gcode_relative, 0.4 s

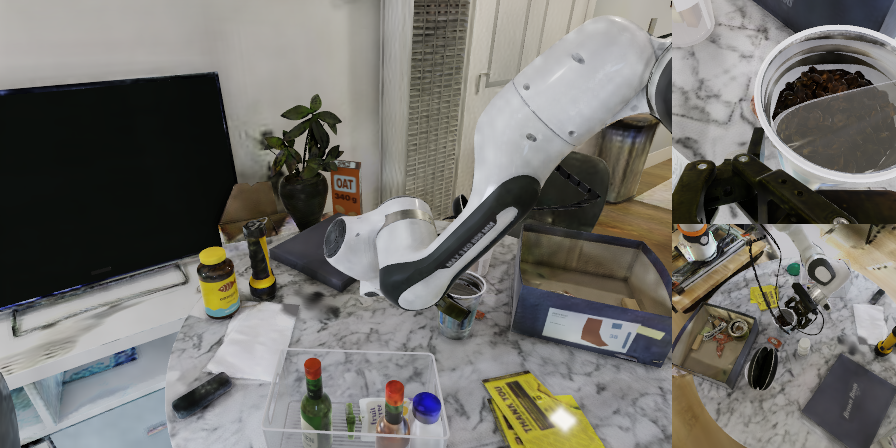R 589 -28 76, -28 -72 -64, -93 36 0, 88. Camera 280 603 606, 64 -62 -45, -71 -71 -3

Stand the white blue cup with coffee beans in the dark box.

G91 G1 X-1.1 Y-2.6 Z3.5 A0.0 B0.0 C0.0 S88.1
